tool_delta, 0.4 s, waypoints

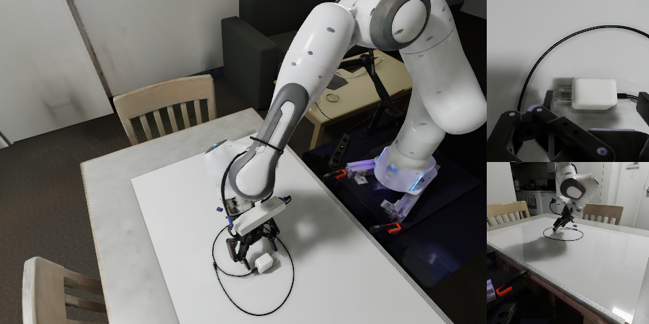R 52 750 317, 36 78 -51, -82 1 -57, 88. Camera 788, 0 74 67, 100 0 0

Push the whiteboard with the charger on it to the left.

R503499496500499499499
